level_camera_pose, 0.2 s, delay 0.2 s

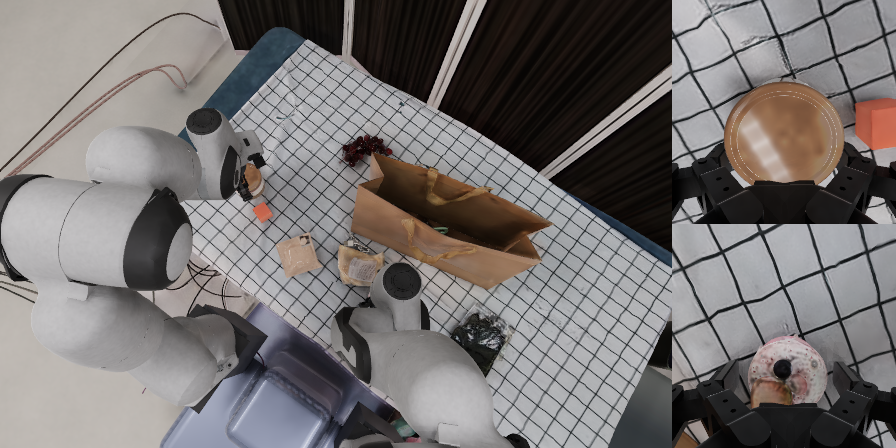R 117 1055 101, 0 100 0, -89 0 -45, 85. L -258 1033 413, 0 100 0, 45 0 -89, 83. Camera 1079, 0 96 28, 100 0 0
R529764275500600500411500455085 L436758353500600500545500411083

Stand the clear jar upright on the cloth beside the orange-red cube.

R529763275500600500411500455040 L434756353500600500545500411085
